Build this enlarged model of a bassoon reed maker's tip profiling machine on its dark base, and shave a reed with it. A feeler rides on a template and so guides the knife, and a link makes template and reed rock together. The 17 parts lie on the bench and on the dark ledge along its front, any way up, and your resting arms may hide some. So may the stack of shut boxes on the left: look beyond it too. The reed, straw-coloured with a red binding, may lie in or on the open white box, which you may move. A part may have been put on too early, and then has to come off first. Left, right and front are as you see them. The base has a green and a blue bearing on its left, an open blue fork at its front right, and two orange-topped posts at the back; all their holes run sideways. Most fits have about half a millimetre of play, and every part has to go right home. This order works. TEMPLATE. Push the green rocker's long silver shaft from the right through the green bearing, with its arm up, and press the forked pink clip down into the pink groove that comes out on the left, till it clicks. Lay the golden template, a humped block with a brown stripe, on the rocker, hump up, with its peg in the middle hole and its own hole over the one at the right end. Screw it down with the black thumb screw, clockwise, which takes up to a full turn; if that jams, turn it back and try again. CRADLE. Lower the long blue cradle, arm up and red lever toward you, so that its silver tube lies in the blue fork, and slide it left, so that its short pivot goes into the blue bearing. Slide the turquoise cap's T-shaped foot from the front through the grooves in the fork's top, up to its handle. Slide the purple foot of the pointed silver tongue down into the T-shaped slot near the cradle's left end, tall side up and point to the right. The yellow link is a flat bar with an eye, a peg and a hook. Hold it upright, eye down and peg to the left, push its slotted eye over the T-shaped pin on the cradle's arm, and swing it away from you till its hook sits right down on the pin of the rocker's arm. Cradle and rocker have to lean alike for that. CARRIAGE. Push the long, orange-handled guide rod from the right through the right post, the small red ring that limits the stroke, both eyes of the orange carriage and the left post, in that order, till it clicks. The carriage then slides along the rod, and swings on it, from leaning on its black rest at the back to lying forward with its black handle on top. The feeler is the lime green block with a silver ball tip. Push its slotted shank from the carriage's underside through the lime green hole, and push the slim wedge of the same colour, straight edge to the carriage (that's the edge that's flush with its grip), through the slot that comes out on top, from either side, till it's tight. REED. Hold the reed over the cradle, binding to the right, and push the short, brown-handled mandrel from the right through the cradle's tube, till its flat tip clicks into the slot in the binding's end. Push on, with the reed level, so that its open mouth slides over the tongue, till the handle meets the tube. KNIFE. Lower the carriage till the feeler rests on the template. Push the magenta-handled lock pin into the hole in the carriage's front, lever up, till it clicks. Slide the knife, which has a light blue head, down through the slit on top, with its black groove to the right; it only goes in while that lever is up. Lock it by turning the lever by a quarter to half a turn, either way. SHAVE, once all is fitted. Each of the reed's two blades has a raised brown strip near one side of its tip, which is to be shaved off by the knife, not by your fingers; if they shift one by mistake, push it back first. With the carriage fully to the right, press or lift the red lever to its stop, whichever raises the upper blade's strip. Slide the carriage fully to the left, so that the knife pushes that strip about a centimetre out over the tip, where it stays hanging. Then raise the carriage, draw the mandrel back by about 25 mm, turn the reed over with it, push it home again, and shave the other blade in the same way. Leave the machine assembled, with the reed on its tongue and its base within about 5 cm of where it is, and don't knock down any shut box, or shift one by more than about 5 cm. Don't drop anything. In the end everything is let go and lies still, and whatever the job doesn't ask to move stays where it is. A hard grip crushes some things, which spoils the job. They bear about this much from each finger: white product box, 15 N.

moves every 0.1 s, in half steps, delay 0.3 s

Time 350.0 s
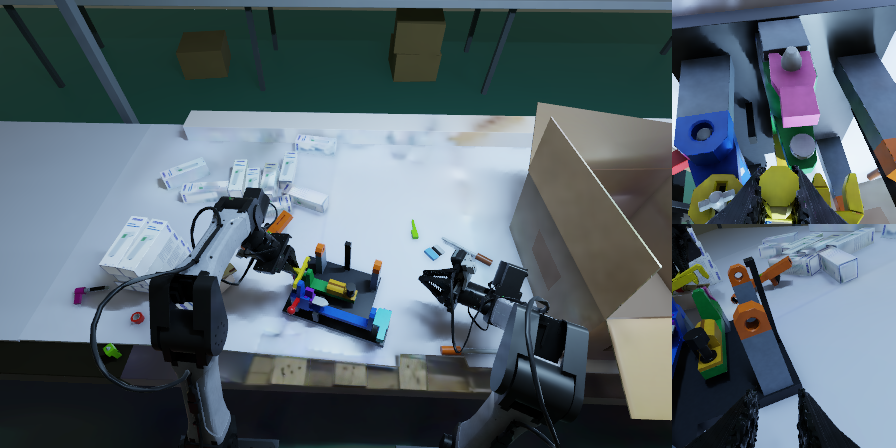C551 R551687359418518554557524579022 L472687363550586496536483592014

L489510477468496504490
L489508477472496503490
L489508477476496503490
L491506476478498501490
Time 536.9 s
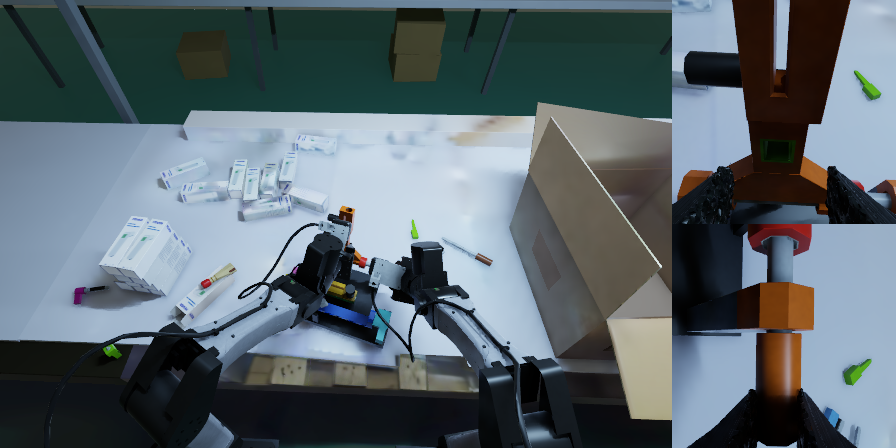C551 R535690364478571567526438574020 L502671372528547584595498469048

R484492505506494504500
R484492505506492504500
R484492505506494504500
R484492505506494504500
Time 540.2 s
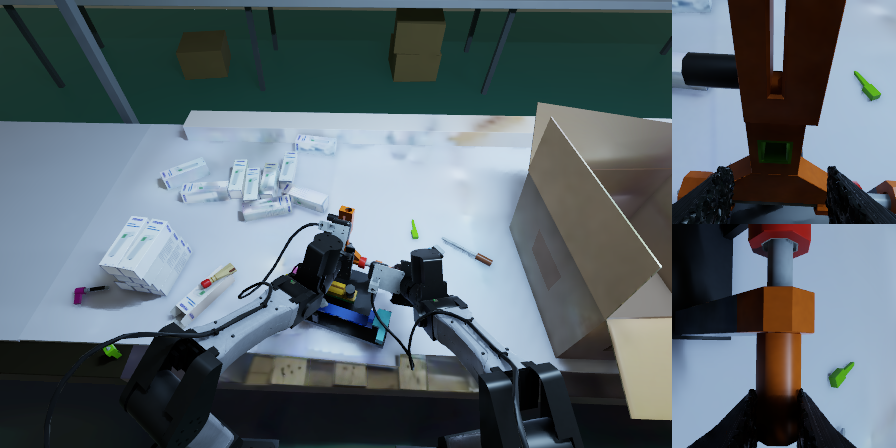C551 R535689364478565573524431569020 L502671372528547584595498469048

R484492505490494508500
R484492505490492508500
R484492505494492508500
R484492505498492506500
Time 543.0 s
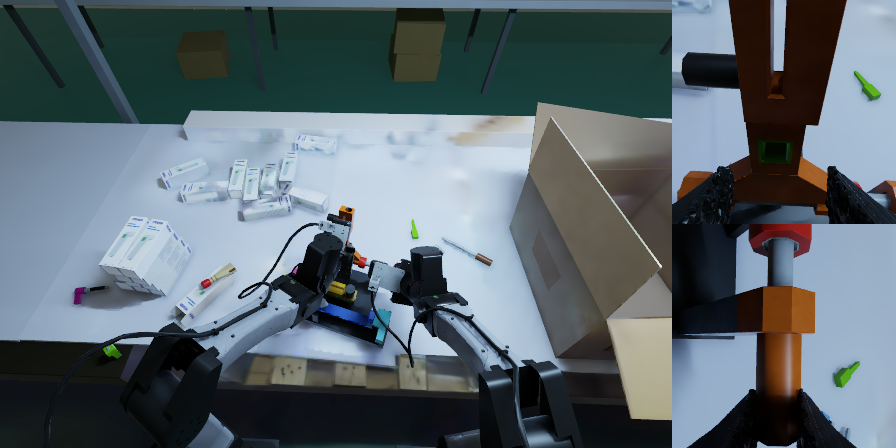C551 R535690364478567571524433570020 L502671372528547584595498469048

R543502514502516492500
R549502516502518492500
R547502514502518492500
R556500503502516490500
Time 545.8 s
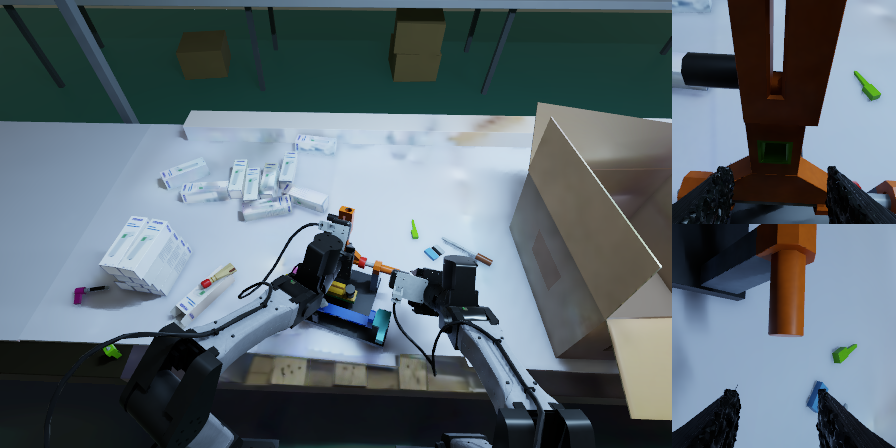C551 R544686356473566570523433571040 L502671372528547584595498469048

R504496504
R502496504
R502496504
R500496502
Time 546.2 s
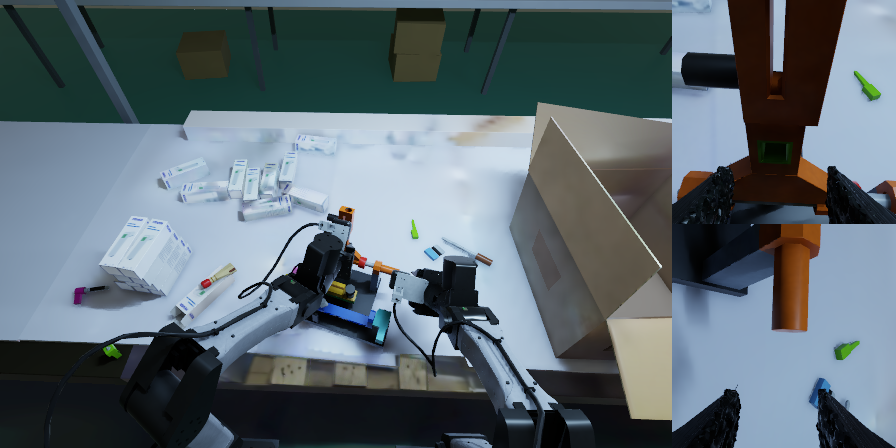C551 R545686356474567570523434571040 L502671372528547584595498469048

R500496502
R500496502
R500496502
R506472492 L491480484
R509448482 L487458471500500502500
R526434501496506500500 L467454476497498512500
R537436528488508501500 L451448486495498518500
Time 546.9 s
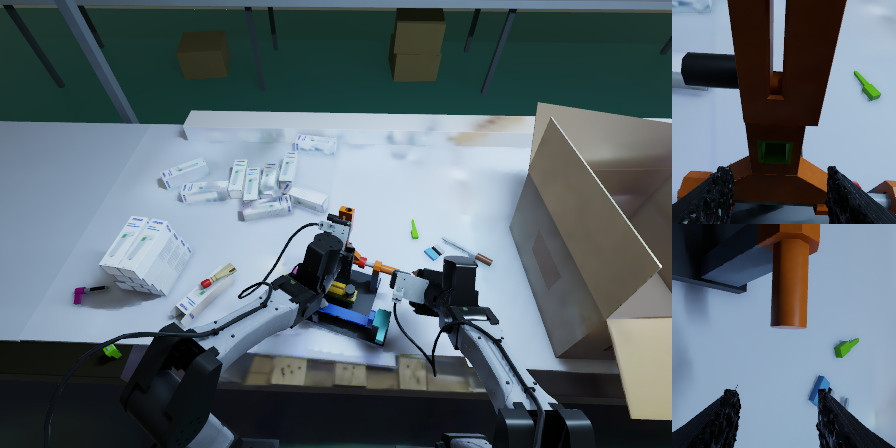C551 R546686356475567570523434571040 L502671372528547584595498469048

R546454542480510501500 L440452501495496524500
R552490546470510503500 L428474506489496531500
R552516542464510504500 L420490504486496535500
R554522543464510504500 L422494504484498535500
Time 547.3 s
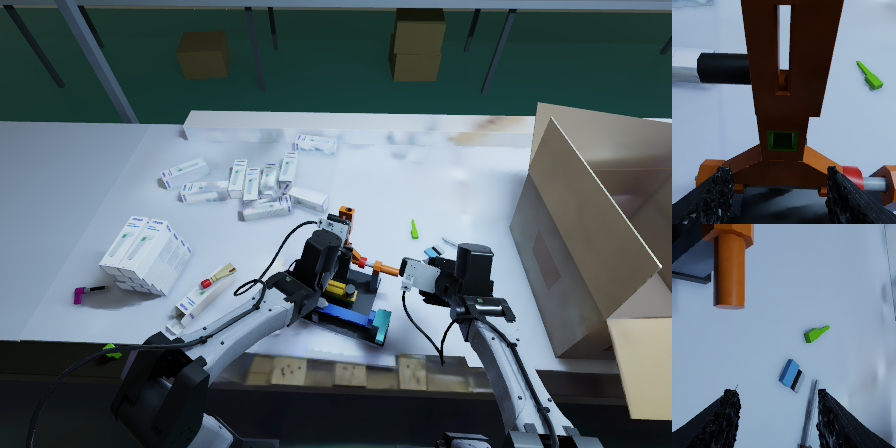C551 R551673359479565573525431568040 L499667370526551582595502469048

R533522526472506505500 L444496499489500527500
R537526524474506505500 L444502497487500527500
R543530528472508505500 L440510495483502529500
R558530543470510505500 L428506502479500531500
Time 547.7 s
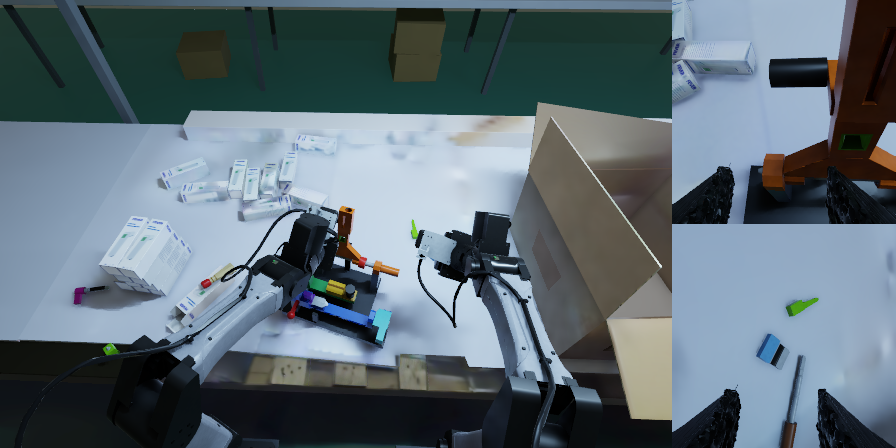C551 R561670368484573567531439573040 L489665373516559579595513471048

R542532530474508505500 L444506501483500525500
R543542522472508505500 L446516497479502525500
R547548520470508505500 L441526491475504527500
R564552533470510505500 L428524494473502529500
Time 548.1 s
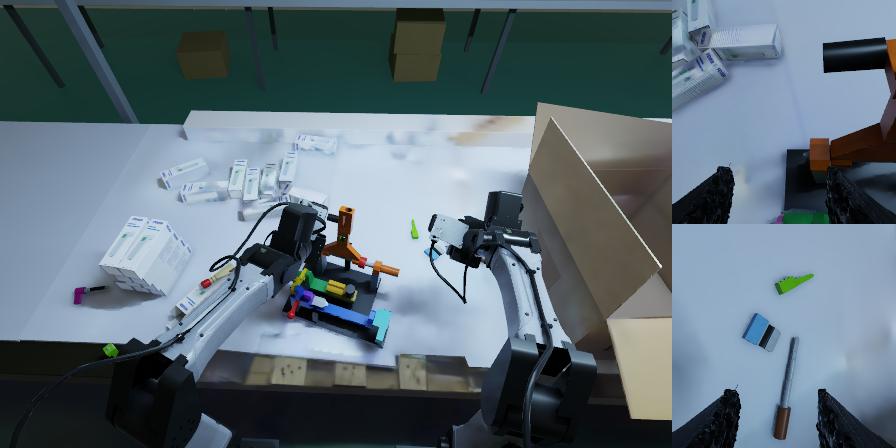C551 R570670375487578561536446576040 L480663374508564576593522471048

R549552518474508505500 L442518493479502523500
R547558510472508507500 L445520487477504523500
R546562508470508507500 L443522485473506523500
R561566519470510509500 L431524487469504526500
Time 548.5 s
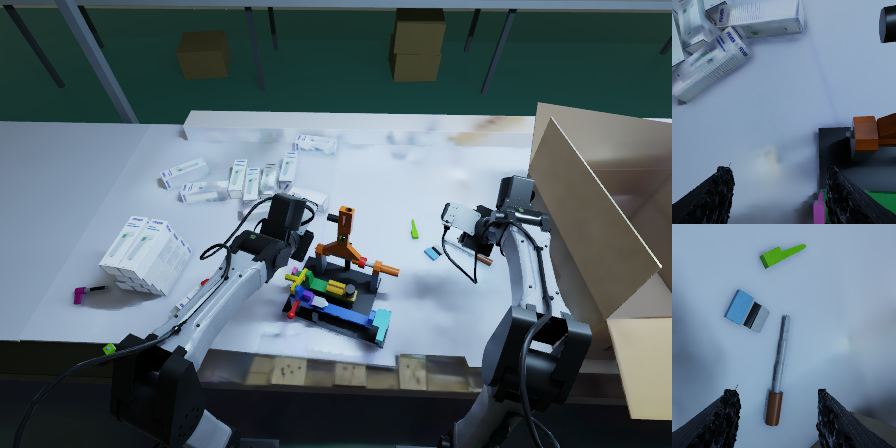C551 R580672381490583556541453578040 L472664375500571570590530469048

R546566506472508507500 L445520487475504521500
R544576494470508509500 L447526481473506521500
R544578490469508512500 L445528479469508522500
R556580499469510512500 L431528481465506522500
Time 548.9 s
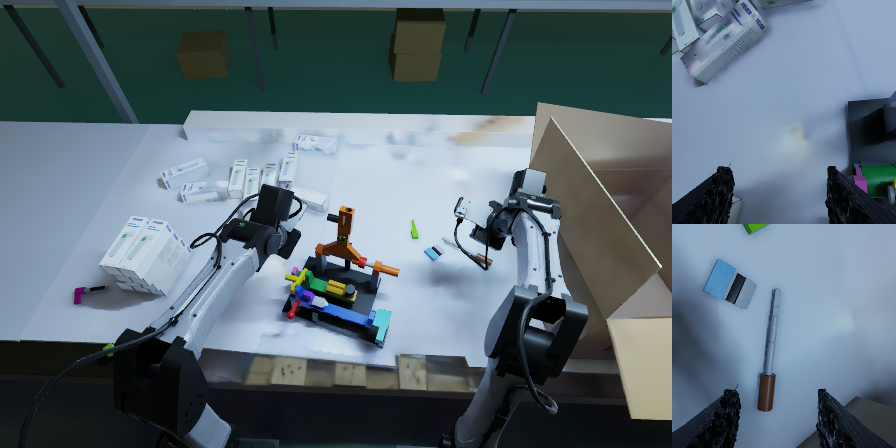C551 R589676386492586550546459579040 L463665376494577563587535466048

R542576494472508509500 L445524483471504517500
R537586480471508511500 L447528477469506516495
R535590476469506514500 L445532473465510516495
R543594482471508513500 L435532473463510518500
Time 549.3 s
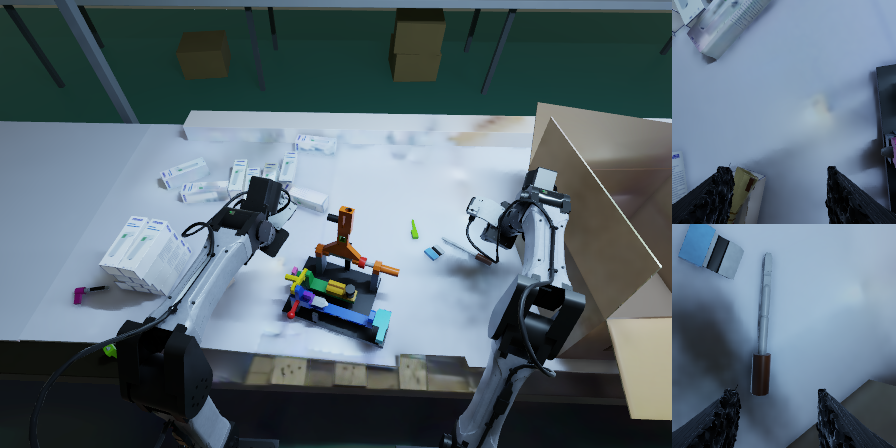C551 R599682388493590543551466579040 L455667376488583554584538461048

R533606484473506513500 L423542472455510518500
R515614477473506513500 L420548466449512517500
R507596478477504511500 L438544467457512512500
R505576480480504509500 L438550461452514510500
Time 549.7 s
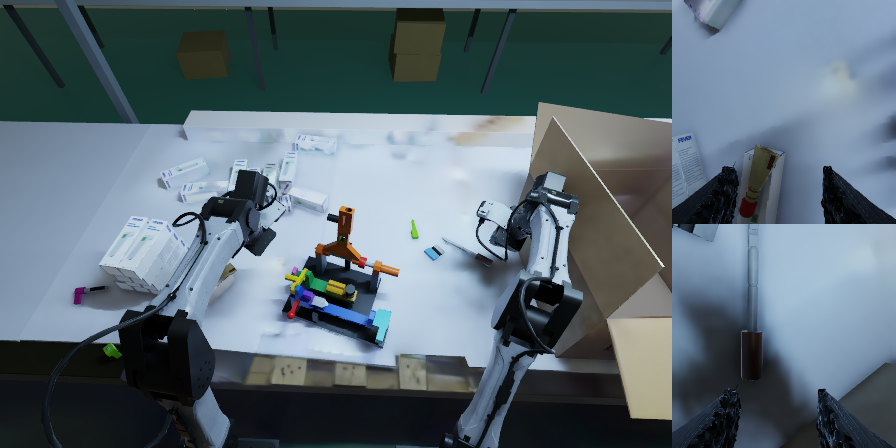C551 R607689388493592538555472579040 L446670375483588544580538454044

R503562480484502509500 L438554457448516509500
R503556482484502509500 L446546465456514506500
R501556482484502509500 L442552459452512504500
R501556482486502509500 L440556451448514501500
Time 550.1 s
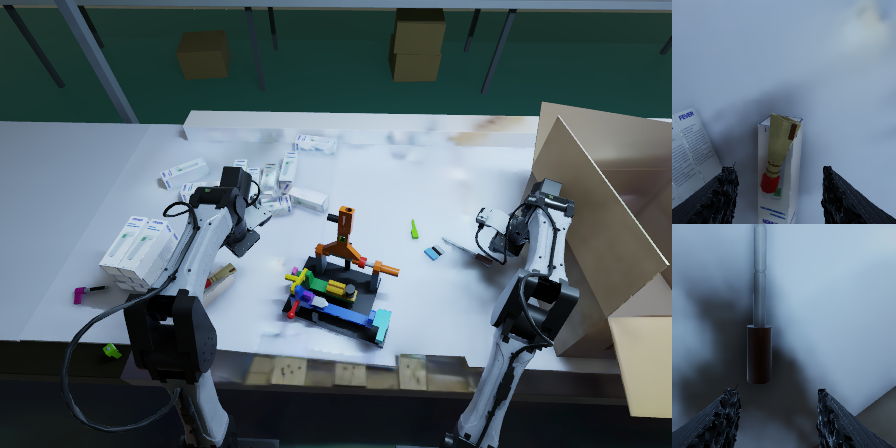C551 R608695388492594533556477579040 L436675374479593528576534445044

R501556480486502509500 L450546456454514498500
R501548482486502509500 L449550448454514496500
R499540484488502507500 L457546444454514494500
R499524486492502506500 L463540448458512494500
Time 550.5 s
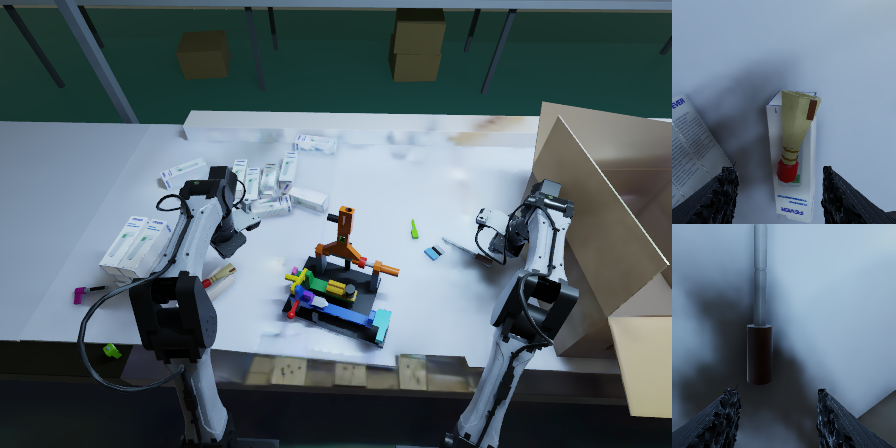C551 R608697388491594532557478579040 L426682374477596514573526437044

R498502494 L468538450460510494500
R496490498 L484526451468508494500
R496492498 L490524452472508493500
R496492500 L494522454474506493500
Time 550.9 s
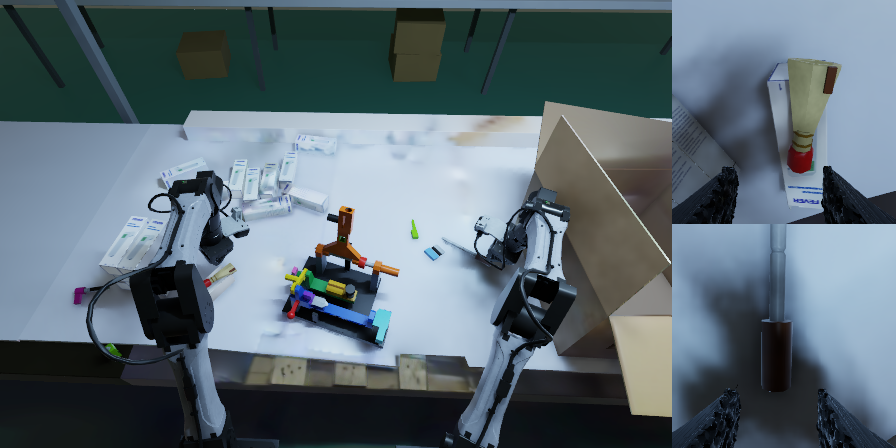C551 R609703386489596527558484580040 L418688372479598501570516431044

R496492500 L492526456476506495500
R496492500 L492530456476504495500
R496492500 L492532456476504495500
R498490502 L492534456474502495500
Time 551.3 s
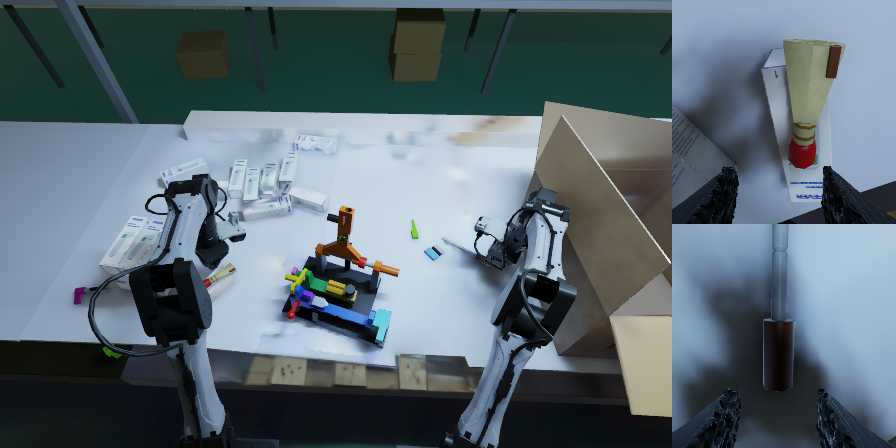C551 R609704385489596526558485580040 L416690370480598497568512428044

R498488502 L492540454474502493500
R498488502 L494536456474502493500
R500488504 L498528456476502495500
R500488502 L502524458478502495500
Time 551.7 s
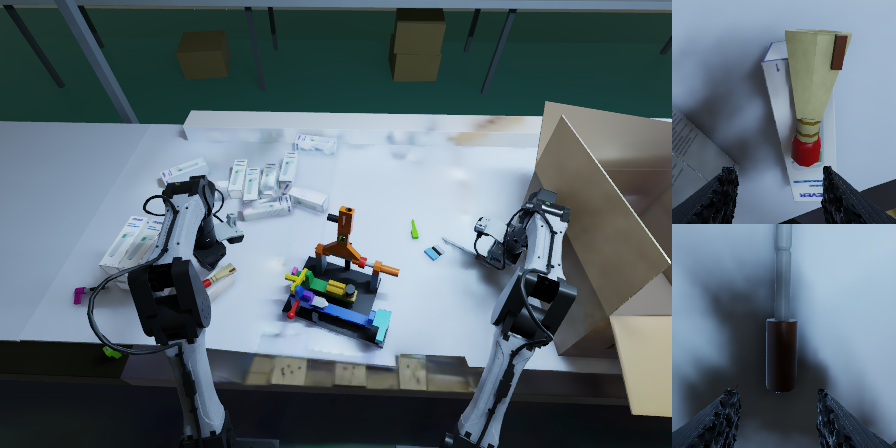C551 R608704385488596526558485580040 L414691370480598495568510427044

R500490502 L504522460480502495500
R500490502 L504522460480502495500
R500490502 L504520460480502495500
R500490502 L502518462482500495500
